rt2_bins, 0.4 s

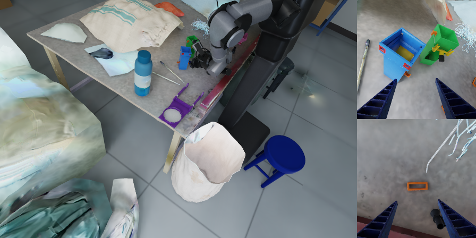R 250 -80 71, 20 9 -97, 47 -88 2, 78. L 274 271 108, 78 -36 -51, -18 -91 38, 74. Camera -246 1158 868, 29 -51 -81, -72 -67 17

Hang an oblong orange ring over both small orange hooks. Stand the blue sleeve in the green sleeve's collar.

0 128 128 128 128 128 128 62 129 140 120 148 89 86 69
